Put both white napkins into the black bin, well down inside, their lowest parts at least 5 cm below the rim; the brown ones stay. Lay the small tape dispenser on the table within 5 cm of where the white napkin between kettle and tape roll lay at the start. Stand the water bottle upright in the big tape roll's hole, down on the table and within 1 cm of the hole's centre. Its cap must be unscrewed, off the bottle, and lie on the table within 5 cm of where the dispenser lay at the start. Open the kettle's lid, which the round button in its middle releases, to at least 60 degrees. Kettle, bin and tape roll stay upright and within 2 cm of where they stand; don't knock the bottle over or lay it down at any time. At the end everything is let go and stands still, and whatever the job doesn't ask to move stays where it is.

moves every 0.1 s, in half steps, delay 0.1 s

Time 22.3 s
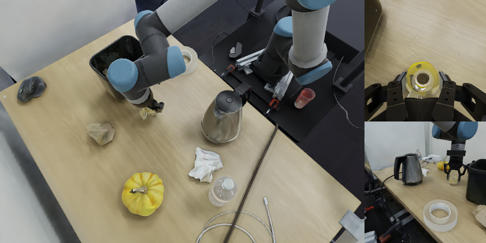C563 R473685360511596524592499461049

R510468508
R504480504
R502488502
R500494502
hold
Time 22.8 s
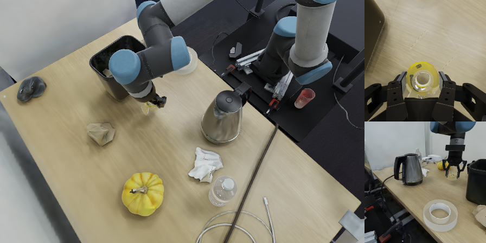C563 R475680361511597524592499461049

R498504500
R498506498
R498506498
R498506498
R498506498
R498504498
hold
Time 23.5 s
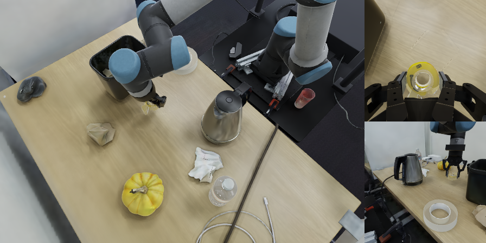C563 R475680361511597524592499461049

hold
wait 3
R512498504
R546494513500496500490
R597492528500492500490
R653492543500488502490
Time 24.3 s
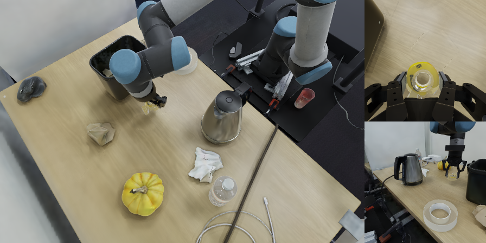C563 R477681362511597524592499462049

R703498560500486502490
R741510574500484502490
R697512560500486500490
R705522564500486500490
R699532564500486500490
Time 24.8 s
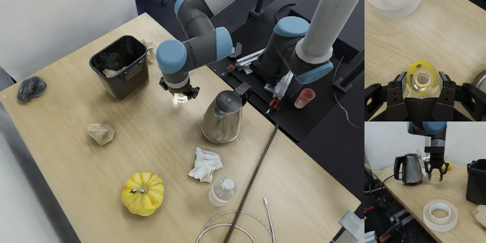C563 R504681370509597524595500467049

R691538563500486500490
R659534553502488500490
R611526538502492500490
R568516523
R536508513
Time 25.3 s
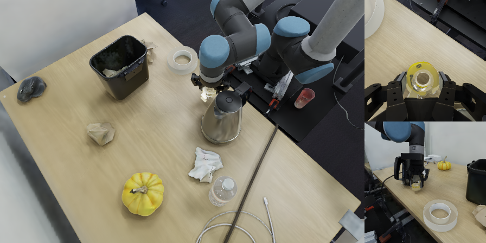C563 R528685378508597525596499473049

R520504508
R510502504
R506500502
R504500502
hold
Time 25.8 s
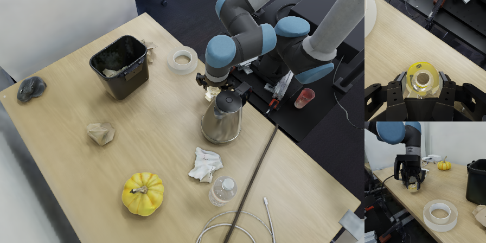C563 R532686379507596525596499474049

hold
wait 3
R500512502
R500522504498500502490
R500530506
R500536508
